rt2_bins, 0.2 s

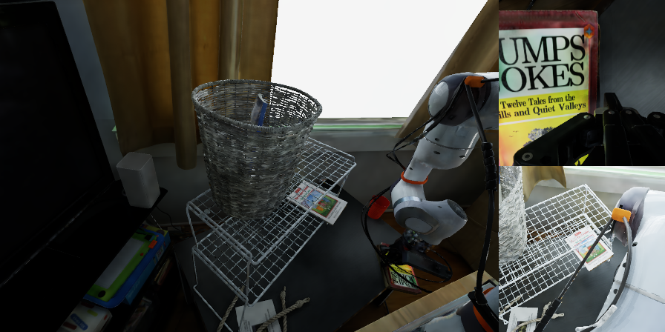R 295 -247 38, 13 19 -97, 54 81 23, 0. Camera 22 457 869, 73 -31 -61, -35 -94 6

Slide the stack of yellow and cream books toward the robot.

0 125 120 128 128 128 127 254
